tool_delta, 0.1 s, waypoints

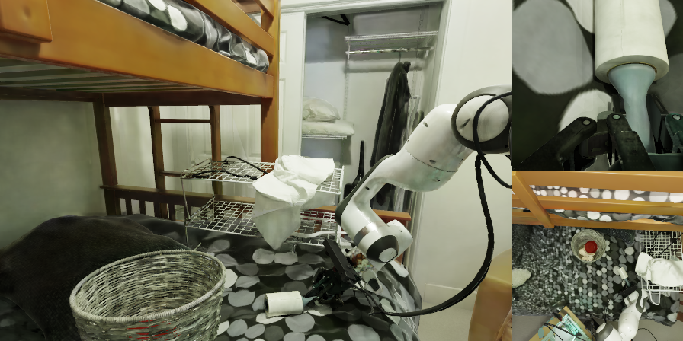R 163 565 736, -73 69 5, -17 -24 96, 24. Camera 596, 0 22 98, 100 0 0

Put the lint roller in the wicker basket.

R507499492500500500477
